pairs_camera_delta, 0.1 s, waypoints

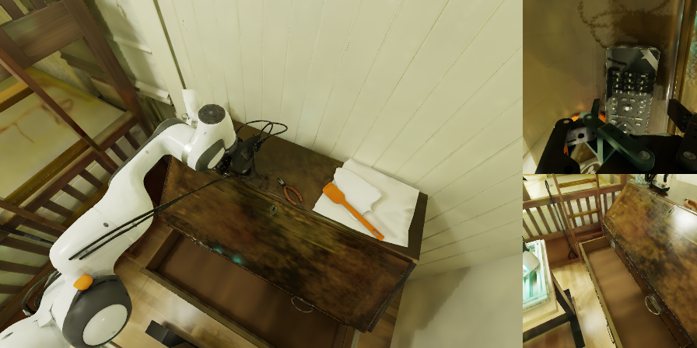R -114 -45 889, 4 31 95, -51 82 -25, 86. Camera 1021, 0 -51 -86

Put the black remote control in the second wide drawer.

position x=-1 y=-3 z=+13 rotation rx=+2.2 ry=-0.3 rz=+0.1 grip=+1
